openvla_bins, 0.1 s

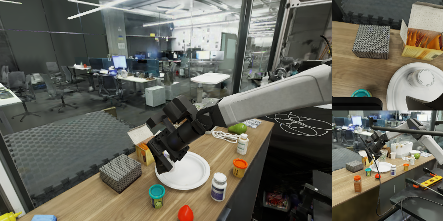R 2 180 536, -56 55 61, 54 -32 78, 74. Camera 472, -2 -93 -36

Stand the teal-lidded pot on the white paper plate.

127 133 125 127 127 127 255
